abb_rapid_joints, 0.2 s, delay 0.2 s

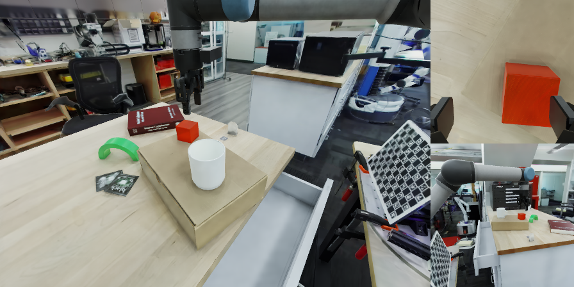R joints -175 -48 48 -90 -90 -185, 762 203 188, 0 0 -100, -17 99 0, 70. Camera 457 615 390, 40 -73 -56, -88 -48 -2
MoveAbsJ [-174.8,-47.7,47.7,-89.8,-90.2,-184.6], vmax, fine, tool0;
g_MoveTo 70.0;

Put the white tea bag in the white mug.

MoveAbsJ [-175.7,-48.3,49.0,-90.6,-90.3,-185.6], vmax, fine, tool0;
g_MoveTo 70.2;
